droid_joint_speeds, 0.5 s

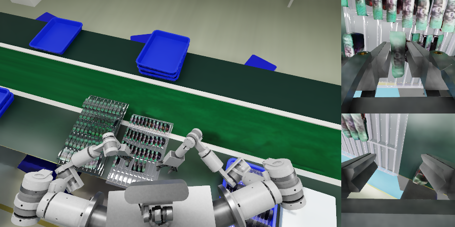R joints 122 -99 -108 -84 36 101 57, 226 3 113, -18 42 -89, -17 -90 -39, 63. L joints 59 82 -46 -104 -36 105 -63, 322 229 103, -2 -10 -99, -17 -98 10, 22. Camera -84 -30 1399, 49 -2 -87, -5 -100 0

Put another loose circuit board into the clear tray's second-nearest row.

[0.11, -0.19, -0.65, 0.11, -0.25, 0.10, 0.97, 0.13, 0.00, 0.00, 0.00, 0.00, 0.00, 0.00, 0.00, 0.78]
